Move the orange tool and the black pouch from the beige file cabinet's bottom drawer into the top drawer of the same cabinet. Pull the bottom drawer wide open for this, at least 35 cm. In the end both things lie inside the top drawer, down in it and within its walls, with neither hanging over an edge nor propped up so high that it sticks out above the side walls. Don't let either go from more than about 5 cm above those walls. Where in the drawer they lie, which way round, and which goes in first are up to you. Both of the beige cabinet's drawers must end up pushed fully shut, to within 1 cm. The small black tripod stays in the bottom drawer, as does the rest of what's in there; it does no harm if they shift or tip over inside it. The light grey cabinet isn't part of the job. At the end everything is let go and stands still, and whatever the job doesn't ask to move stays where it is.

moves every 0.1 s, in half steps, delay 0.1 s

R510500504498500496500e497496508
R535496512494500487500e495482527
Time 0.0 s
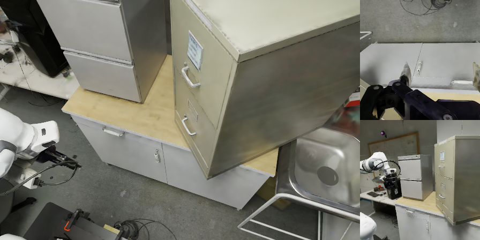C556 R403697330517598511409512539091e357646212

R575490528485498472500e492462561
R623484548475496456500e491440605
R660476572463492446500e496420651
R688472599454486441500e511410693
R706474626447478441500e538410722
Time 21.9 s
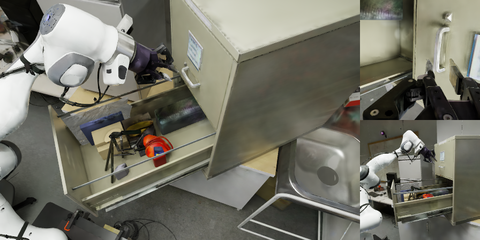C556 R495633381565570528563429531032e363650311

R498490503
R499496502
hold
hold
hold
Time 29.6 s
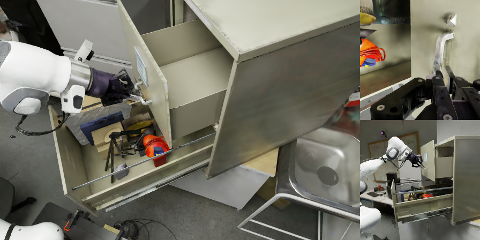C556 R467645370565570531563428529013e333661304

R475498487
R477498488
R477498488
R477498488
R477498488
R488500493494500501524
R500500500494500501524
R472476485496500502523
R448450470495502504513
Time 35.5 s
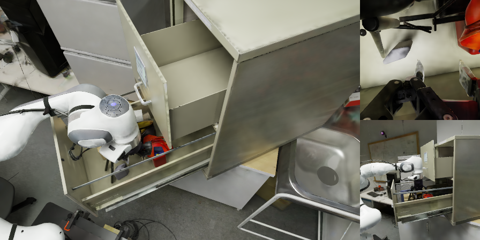C556 R454711342497600503598502518068e344653305

R478556498503528518523
R488546504503528518513
R497538508502528520500
R522532514500524514500
R544524520497520508500
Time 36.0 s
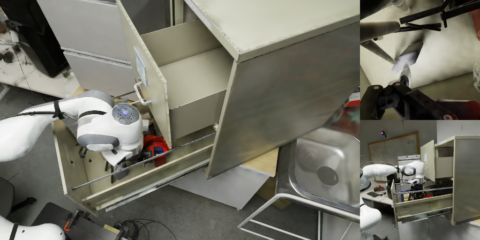C556 R451720340487599500599513501091e347653307

R561520526500510496500
R571518526501502484500
R572518524503492476500
R568520523505486473500
R563520523507480474500
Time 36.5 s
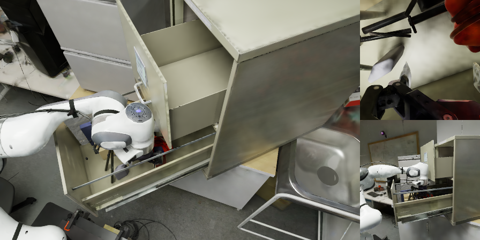C556 R462723343493600497600507499091e353653311

R562520518508476472500
R561522515507474474500
R559522511507474474500
R557522510508474476500
R556520509508474476500
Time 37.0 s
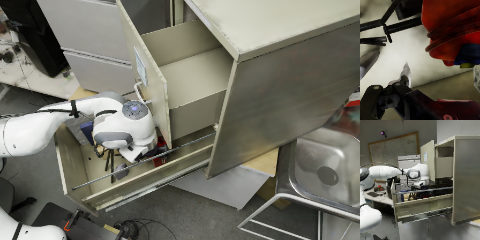C556 R471725347506600500599494513091e353654311

R548516506507476481500
R539514505507480485500
R535512505505484489500
R532510506505486489500
R532510506505486492500
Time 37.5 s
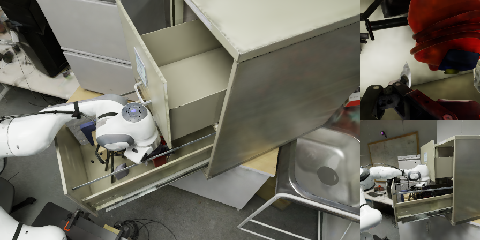C556 R476726349512599502597488523091e353654312

R532508508505486492500
R524508510505484492500
R518508513505480492500
R510510518505478492500
R504512519505476492500
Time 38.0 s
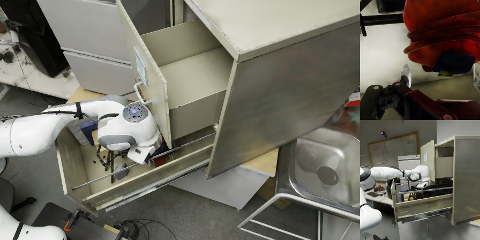C556 R477727350514599503594486531091e354654313

R502512520507478493500
R502510515507482493500
R504508509506488494500
R505508503508492495500
R507508500508494495500
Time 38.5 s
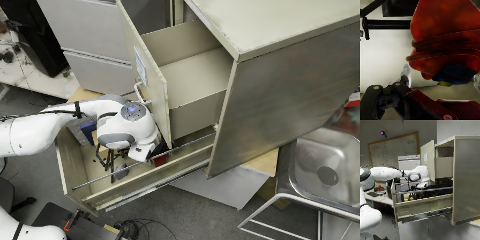C556 R477727352515599504591485538091e353655312

R507508500508494495500
R507508500508496495500
R504508498505496496500
R501506498
hold
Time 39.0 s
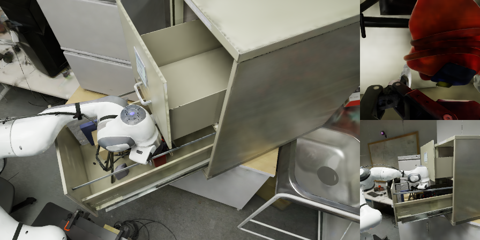C556 R478729352517598507590482539091e353655312

hold
R501496498
R501494498
R502496497
R499496497
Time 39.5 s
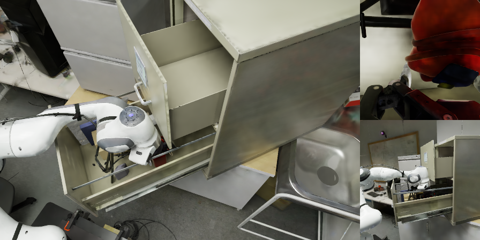C556 R478729352517598507590481540091e352654312

hold
hold
hold
hold
R499500497499500502460
R499500497499502502460
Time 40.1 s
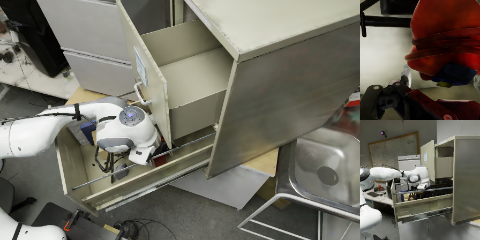C556 R478728352517598507590481540088e352654312

R499500497499502502460
R499500497499502502460
R498502499499500502460
R498504499499500502460
R498504499499500502460
